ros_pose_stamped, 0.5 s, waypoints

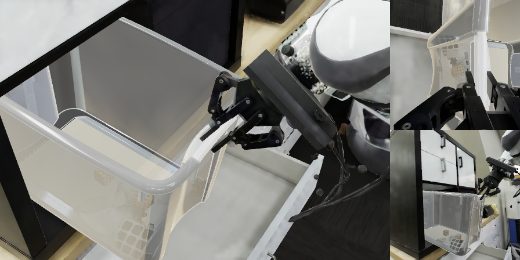R 556 18 291, 55 35 -75, 80 1 60, 20. Camera 306 468 784, 39 -62 -68, -85 -53 0
pose: {position: {x: 0.5556, y: 0.0177, z: 0.2910}, orientation: {x: 0.616, y: 0.705, z: 0.337, w: 0.098}}
gripper: {position: 0.0200}

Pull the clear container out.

pose: {position: {x: 0.5571, y: 0.0180, z: 0.2874}, orientation: {x: 0.622, y: 0.700, z: 0.336, w: 0.101}}
gripper: {position: 0.0326}
